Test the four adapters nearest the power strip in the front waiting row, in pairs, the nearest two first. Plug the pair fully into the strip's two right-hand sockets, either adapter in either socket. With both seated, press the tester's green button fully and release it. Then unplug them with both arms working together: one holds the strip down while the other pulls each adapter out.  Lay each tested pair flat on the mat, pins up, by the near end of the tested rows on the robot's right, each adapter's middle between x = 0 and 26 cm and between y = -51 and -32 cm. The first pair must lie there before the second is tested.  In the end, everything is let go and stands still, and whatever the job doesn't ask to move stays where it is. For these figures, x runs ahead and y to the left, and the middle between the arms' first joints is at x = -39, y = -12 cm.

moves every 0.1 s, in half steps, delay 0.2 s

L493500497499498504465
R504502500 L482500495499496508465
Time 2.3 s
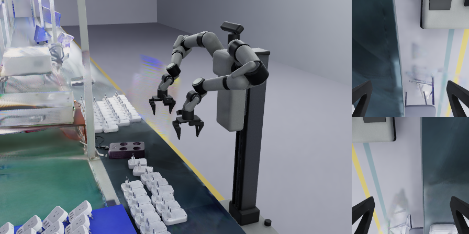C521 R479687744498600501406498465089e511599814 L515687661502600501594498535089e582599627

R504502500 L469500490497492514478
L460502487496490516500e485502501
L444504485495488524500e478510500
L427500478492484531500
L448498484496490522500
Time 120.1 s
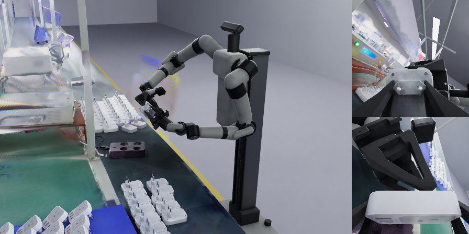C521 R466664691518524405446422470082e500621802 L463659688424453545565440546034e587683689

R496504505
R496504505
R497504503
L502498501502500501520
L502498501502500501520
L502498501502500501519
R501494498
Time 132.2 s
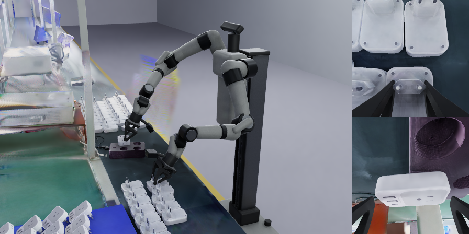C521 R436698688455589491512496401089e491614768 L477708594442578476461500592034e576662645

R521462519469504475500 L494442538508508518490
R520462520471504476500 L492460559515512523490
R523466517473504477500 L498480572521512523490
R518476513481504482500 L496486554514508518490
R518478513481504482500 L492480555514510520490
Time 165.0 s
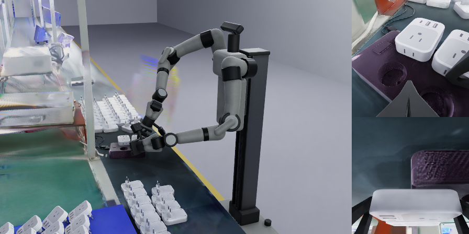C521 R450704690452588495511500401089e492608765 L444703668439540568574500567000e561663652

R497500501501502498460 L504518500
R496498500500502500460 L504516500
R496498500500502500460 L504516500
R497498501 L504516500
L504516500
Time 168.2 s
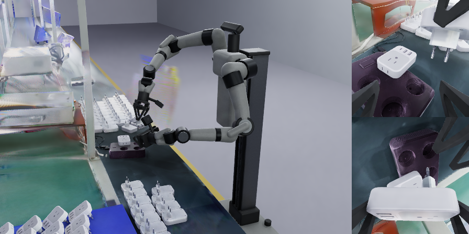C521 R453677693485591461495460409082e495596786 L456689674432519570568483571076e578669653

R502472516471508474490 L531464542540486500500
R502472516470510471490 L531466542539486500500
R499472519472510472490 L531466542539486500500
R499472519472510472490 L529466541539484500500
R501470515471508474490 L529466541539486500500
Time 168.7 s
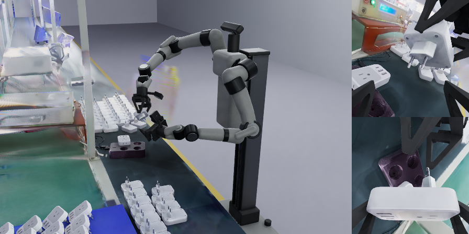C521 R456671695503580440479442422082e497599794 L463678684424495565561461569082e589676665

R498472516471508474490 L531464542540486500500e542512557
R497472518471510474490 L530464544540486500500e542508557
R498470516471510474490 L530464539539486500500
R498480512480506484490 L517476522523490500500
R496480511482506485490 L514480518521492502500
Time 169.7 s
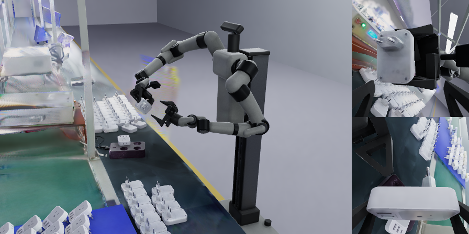C521 R459661700520547414448430450082e500606801 L474663701414466539551429549082e604681689

R496472516476508480490 L506488511508498501500
R494482515483506487490 L503496499
R494480510486506491490 Le503496480
R493478508486506491490 Le502496473
R495484507490504492490 L501506503
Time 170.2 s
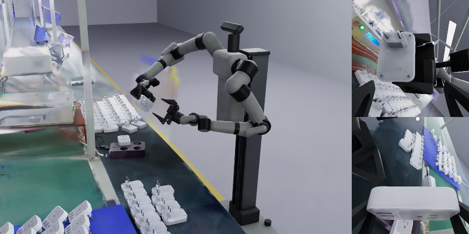C521 R460658702522529407436432464082e500609803 L475660702414463534550427547082e606680689

R496484505490502494490
R495480507488502491490
R493486506491502495490 Le500496478
R493492506 Le500496478
R494492504
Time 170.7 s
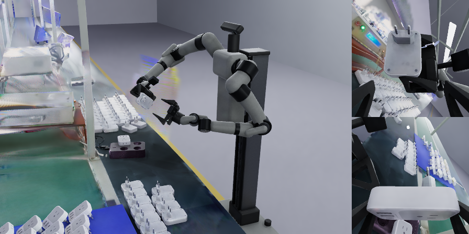C521 R460655703521520404430435471082e501611803 L475661702414463534550427546082e606680686

R494490504
R495490502
R494490504
R497494503
R497496503
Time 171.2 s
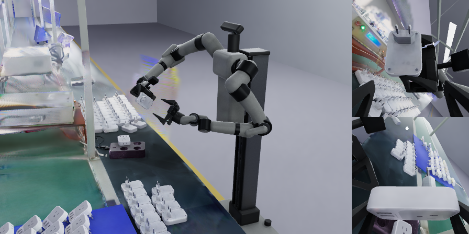C521 R460655703521519404430434472082e501611803 L475661702413463534549427546082e606679684

hold
hold
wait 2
L486498503
L470496506498502499500
L456488509496502500500
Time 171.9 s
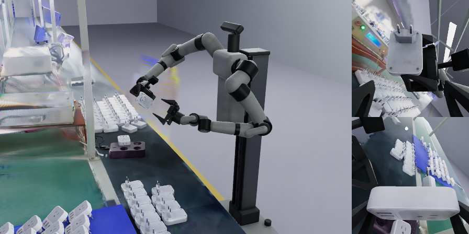C521 R459654703521519404430434472082e501611803 L475661702413463534549426546082e605679684

L449482510495504502500
L452484518e445504487
L456482515e450502490
L467482513
L474484507
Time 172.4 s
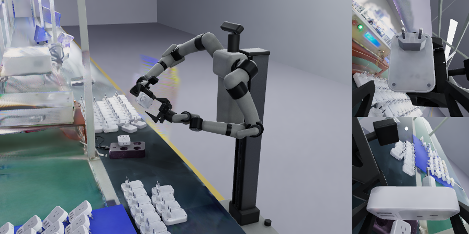C521 R459654703521519404430434472082e501611804 L465659705414465537550427547082e595681682

L487492506499500502460
L495496502499500502460
L498498499499500502460
L499500497498498499460
L499500497498498499460
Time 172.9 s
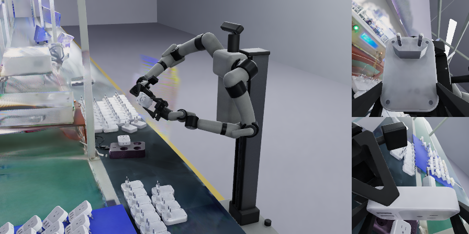C521 R459654704521519404430434472082e501611804 L461657707414464537551427546055e590681682

L499498497500498500460
hold
hold
R503502499502500501514
R503502499502500501509
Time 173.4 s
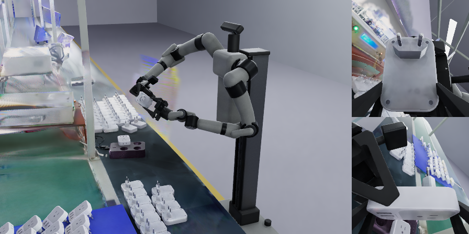C521 R459654704521518404430434472082e501611804 L460657707414464537551428547055e590681682

R499502502502502501508
hold
hold
hold
hold
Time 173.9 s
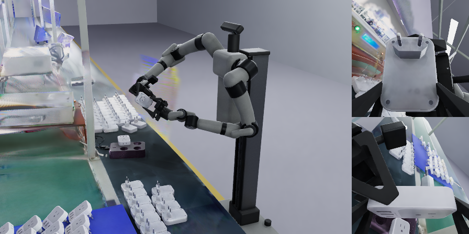C521 R459654704520519404430434472089e501611804 L460657706414464536550428547055e590681682

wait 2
R495504507
R490506515
R482496536 Le499498487
R474488552 Le499498487
R474462552 L498506506494502498490
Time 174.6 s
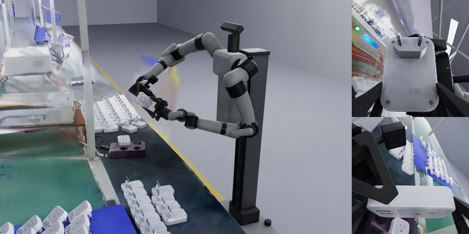C521 R458653705521519404430434472089e501610804 L460657706414464536550428547055e590681682

R481446544 L493510508491502496490
R488436536 L490514509489504496490
R493430529 L486520514484504492490
R495430530 L482526519478504490490
R496436528 L480524520478504490490
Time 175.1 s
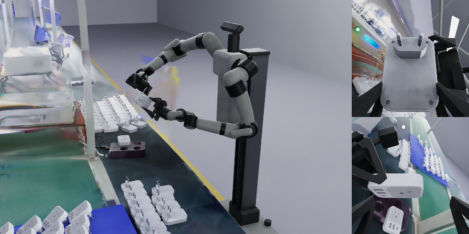C521 R453643716519520404430435473089e505604808 L459658707414467538550430551055e588681679

R494440528504498506500 L474530522473506487490
R494442526509496510500 L468538526465508485490
R495460518519494518500 L466538528463508484490
R497480507525494524500 L465534523463506484490
R502498501530492529500 L465536525463506484490
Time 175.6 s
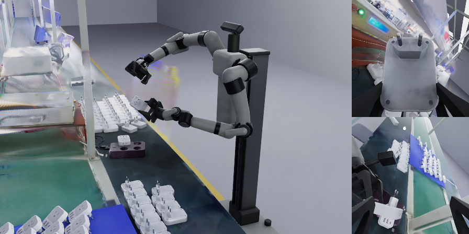C521 R452629722520525405433433468089e509595811 L453665712413486548545438564055e580679674

R500498500530492529500 L463532524463506486490
R497496501530494529500 L465532525463506486490
R499496502530494529500 L465530523465506486490
R499498502528494528500 L464530522465506486490
R499498504526494527500 L464532522463506484490
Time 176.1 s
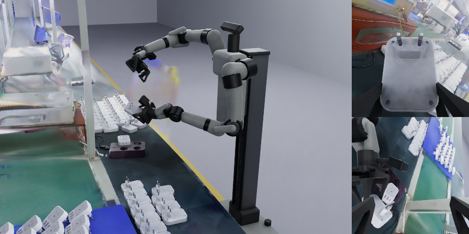C521 R452628723516552416451430448089e511588811 L444675719416514552542455579055e567674669

R499498504528492528500 L464530522463506486490
R499496502530492529500 L464526522465506486490
R497496501530494529500 L464530522465506486490
R500496500530494529500 L464530522463506486490
R499500502529494526500 L464528522463506486490
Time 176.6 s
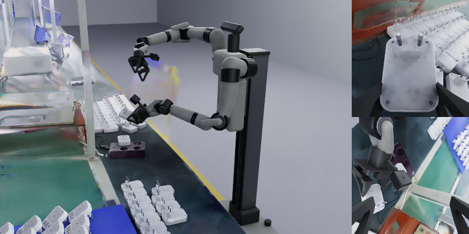C521 R451628723505573432471436429089e514582811 L436685725423541549542475587055e551667670

R500500500527492523500 L464524522464506488490
R499504502529492524500 L468530518469506490490e448468540
R503504499531492527500 L473540515474504490490e459474544
R503502497531492527500 L488556515486502492490
R501502498527494523500 L496558505493502497490
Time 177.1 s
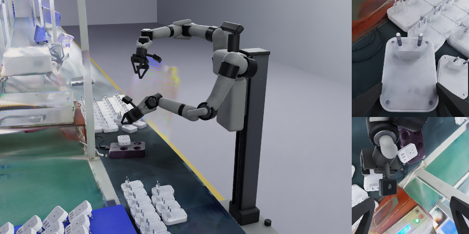C521 R450628724488587452488451414089e516578810 L428694730431562536544497590055e537658676

R501502498520496516500 L497542501
R503504499517496513500 L499538502
R502504501516496515500 L498530506
R503504499515496512500 L500528504
R503504499514496509500 L503526499
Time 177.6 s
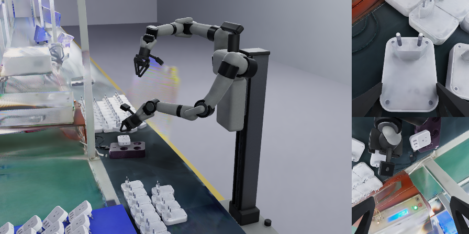C521 R450628724474591468499467406089e517575809 L426706730433566533545501590055e534656681

R500504500510498508500 L500518500
R503504499514496509500 L499514502
R500504500515496512500 L499512502
R501502498515496512500 L500512500
R502504501515496510500 L498512499
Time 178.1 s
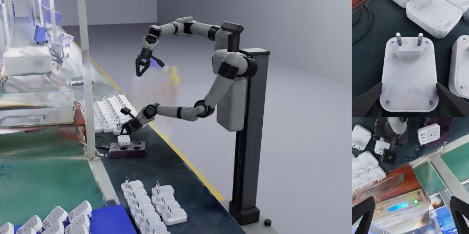C521 R450628725466591477504477403089e517574808 L427711731433566533545501589055e534657682

R500502500512498509500 L498508499
R501502498517496513500 L498506499
R500504500523496519500 L499506497
R503502497521494517500 L499506497
R503502497515496512500 L499504497
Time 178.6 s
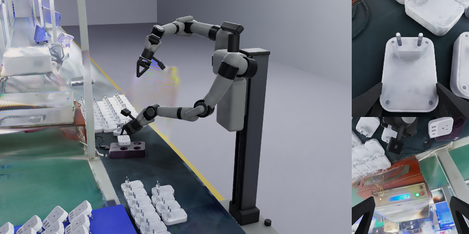C521 R450628725456589487508490401089e517573807 L426713731433566533545501589055e534657683

R500502500508498507500
R503504499
hold
hold
hold
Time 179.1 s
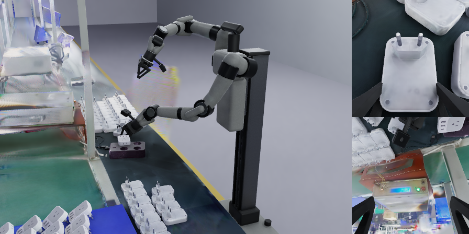C521 R450628725450586493510498401089e517573806 L426713731433566533545501589055e534657683

L501502498500500500515
L501502498500500500515
L501500498500500500514
hold
hold
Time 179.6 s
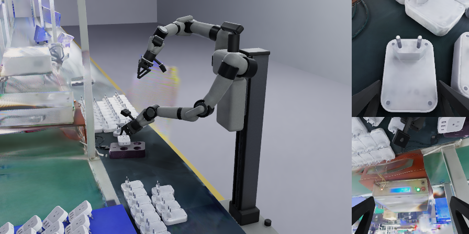C521 R450628725450586494511499401089e517573806 L426713731433566534545501589067e534657683

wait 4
L503490499
L507478498
L515456493
L521442489
L513460488
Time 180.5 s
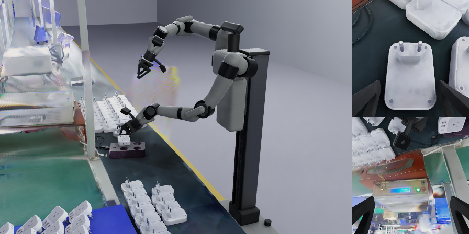C521 R450628725450586494511499401089e517573806 L427709731433565535546500589069e535657681

L517466479498500499460
L525456469498502499460
L518456470499502502460
R499506497 L516474453500504504465e528508461
R498510493 L521488435502508505481e538508446
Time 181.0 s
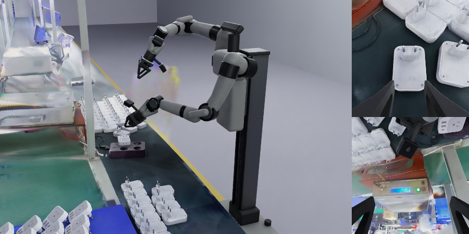C521 R450628725450586494511499401089e517573806 L432697728433564537547499588027e539659674

R499514491 L523494423502508505500
R498530482 L524502426502510505500
R495548474 L518490430505512508500
R497556469 L519494428503510508500
R496558464 L518494425503510508500
